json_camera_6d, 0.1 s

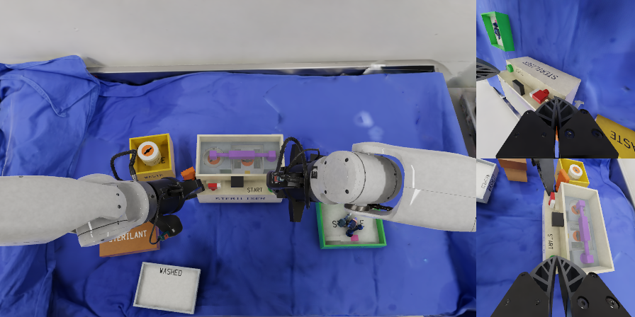R 82 56 751, -44 10 89, 4 -99 13, 0. L -87 67 775, 53 -6 85, -78 35 52, 0. Camera 825, 0 -37 -93
{"right": {"position": [0.082, 0.056, 0.751], "rotation": [-0.899, -0.094, -0.427, 0.042, -0.991, 0.129], "gripper": 0.000}, "left": {"position": [-0.087, 0.067, 0.775], "rotation": [0.329, 0.934, -0.140, -0.781, 0.352, 0.516], "gripper": 0.000}}

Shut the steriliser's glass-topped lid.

{"right": {"position": [0.083, 0.054, 0.753], "rotation": [-0.900, -0.095, -0.426, 0.045, -0.991, 0.127], "gripper": 0.000}, "left": {"position": [-0.089, 0.069, 0.777], "rotation": [0.325, 0.935, -0.142, -0.786, 0.351, 0.509], "gripper": 0.000}}
